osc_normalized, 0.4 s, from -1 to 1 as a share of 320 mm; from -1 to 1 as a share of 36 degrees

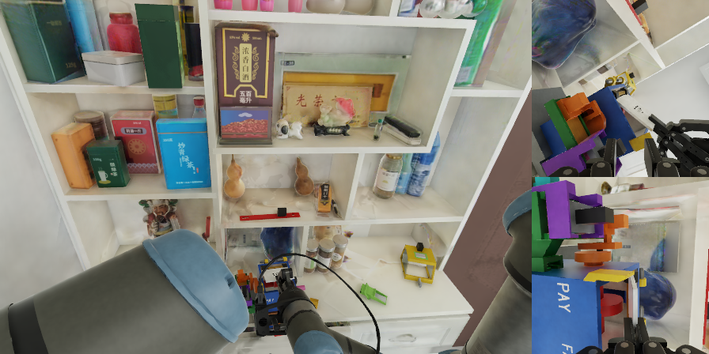R 426 4 197, 91 10 -41, 41 4 91, 4. L 423 159 201, 31 -93 -20, -43 -33 84, 27. Camera -95 108 817, 86 -9 -50, -8 -100 3

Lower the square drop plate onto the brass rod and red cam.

[-0.008, 0.000, -0.013, 0.009, -0.077, 0.002, 1.00, 0.000, 0.000, 0.000, 0.000, 0.000, 0.000, 0.37]
